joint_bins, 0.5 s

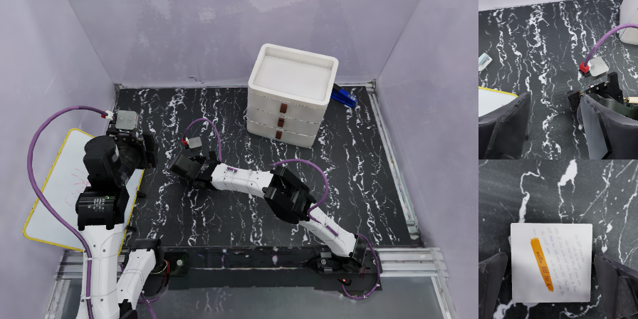R joints 65 142 118 -33 32 39, 315 182 20, 69 17 -71, 27 -96 3, 90. L joints 1 42 63 -39 9 3, 251 286 323, 94 -14 -31, -14 -99 -1, 54. Camera -178 32 975, 50 0 -87, -1 -100 -1

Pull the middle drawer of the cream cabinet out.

125 106 119 118 135 130 150 128 128 128 128 128 128 152
